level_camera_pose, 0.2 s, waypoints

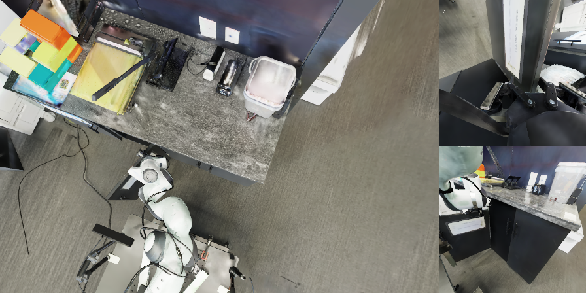R -409 1647 244, -26 88 40, -72 -45 52, 65. Camera 1833, 0 98 18, 100 0 0
R398912311474588540428455552065

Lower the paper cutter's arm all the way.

R398897306474588540428455553064
